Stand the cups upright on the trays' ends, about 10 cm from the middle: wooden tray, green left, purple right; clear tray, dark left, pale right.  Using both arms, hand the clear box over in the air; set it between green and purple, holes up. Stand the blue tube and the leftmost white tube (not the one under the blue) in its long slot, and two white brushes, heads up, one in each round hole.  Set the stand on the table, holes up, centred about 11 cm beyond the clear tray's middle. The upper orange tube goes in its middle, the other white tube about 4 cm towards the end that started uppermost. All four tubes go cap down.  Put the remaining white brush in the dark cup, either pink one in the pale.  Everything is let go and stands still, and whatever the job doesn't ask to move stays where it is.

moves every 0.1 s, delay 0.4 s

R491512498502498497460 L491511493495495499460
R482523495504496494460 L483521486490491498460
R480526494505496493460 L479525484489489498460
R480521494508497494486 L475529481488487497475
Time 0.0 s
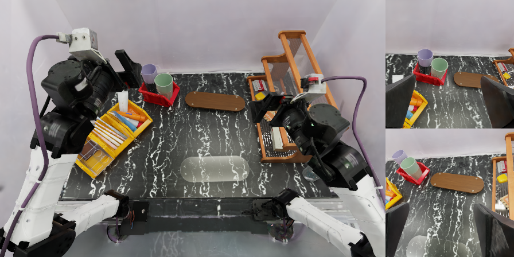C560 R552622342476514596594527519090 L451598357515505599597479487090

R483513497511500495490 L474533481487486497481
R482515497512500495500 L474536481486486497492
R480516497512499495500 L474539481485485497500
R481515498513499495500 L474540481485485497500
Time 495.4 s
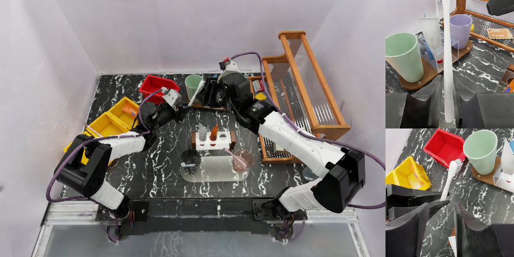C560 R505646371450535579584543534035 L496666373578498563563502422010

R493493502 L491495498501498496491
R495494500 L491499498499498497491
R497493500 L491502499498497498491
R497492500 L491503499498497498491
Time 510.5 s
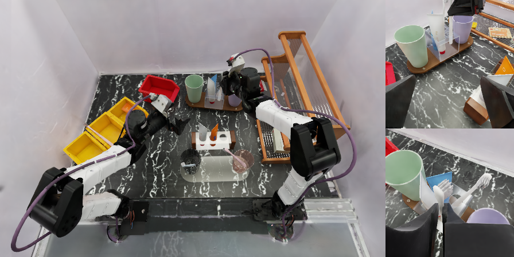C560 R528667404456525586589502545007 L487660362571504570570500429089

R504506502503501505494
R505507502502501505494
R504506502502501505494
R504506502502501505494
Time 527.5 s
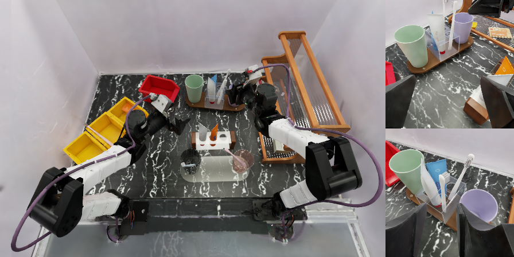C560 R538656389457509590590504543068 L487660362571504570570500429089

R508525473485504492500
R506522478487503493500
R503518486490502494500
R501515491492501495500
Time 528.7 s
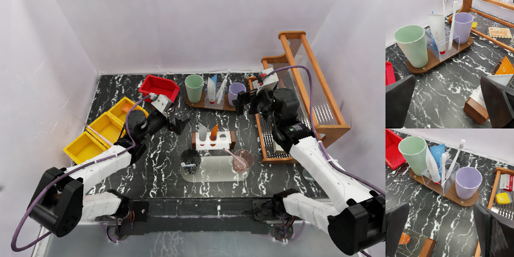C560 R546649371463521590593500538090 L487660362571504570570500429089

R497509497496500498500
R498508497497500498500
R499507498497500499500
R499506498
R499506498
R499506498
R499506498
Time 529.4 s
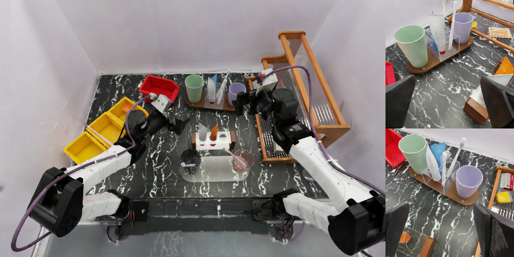C560 R545650371463523590593500538090 L487660362571504570570500429089

R499506498
R499506498
R499504499
R499503499
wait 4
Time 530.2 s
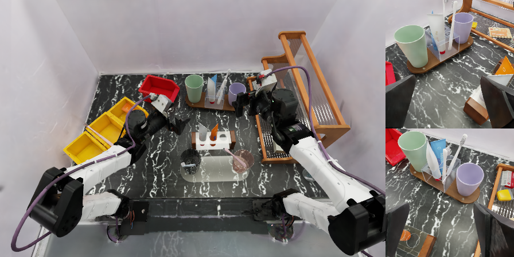C560 R545651370463524590592500538090 L487660362571504570570500429089

hold
hold
hold
hold
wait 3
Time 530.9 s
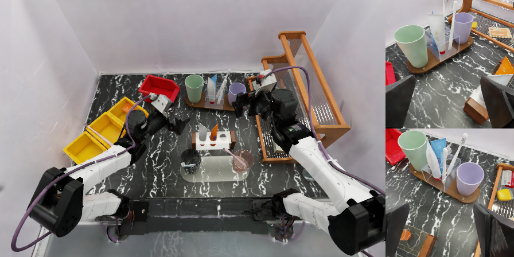C560 R545651370463525590593500538090 L487660362571504570570500429089

hold
hold
hold
hold
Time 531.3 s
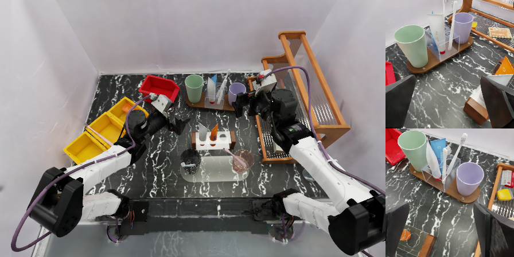C560 R545651370463525590593500538090 L487660362571504570570500429089

done
